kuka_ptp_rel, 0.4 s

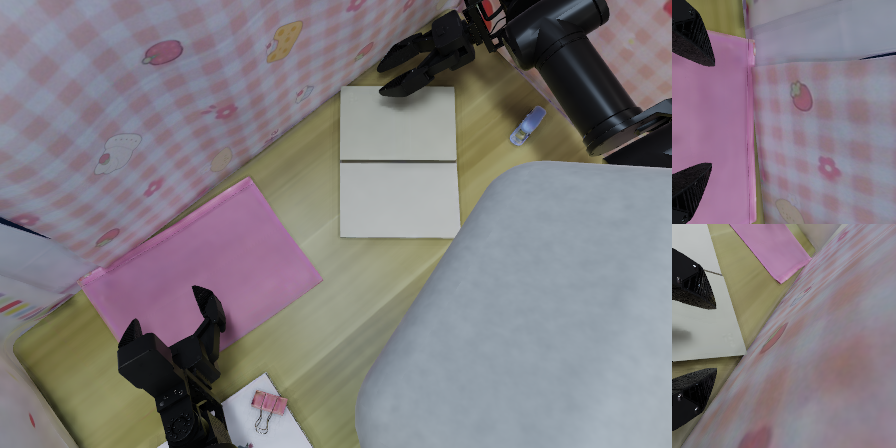R joints -14 -26 -9 -70 1 27 81, 463 -296 53, 34 78 -52, 70 -58 -42, 60. L joints 33 11 3 -139 9 46 -3, 381 220 101, 81 -14 -57, -17 -99 0, 92. Camera 167 58 886, 17 -14 -97, -64 -77 0

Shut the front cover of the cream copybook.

R: PTP_REL {A1 -0.38, A2 1.09, A3 0.71, A4 5.28, A5 0.38, A6 -4.94, A7 -1.04}
R: GRIP(59.9)
